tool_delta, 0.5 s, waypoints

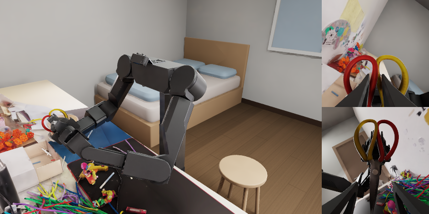R -422 516 885, 37 -45 -82, -66 50 -57, 55. L -429 424 808, -73 -21 64, 65 -50 57, 19. Camera 730, 0 41 91, 100 0 0

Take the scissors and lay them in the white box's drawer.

R495500550500500500501 L500500500500500500481
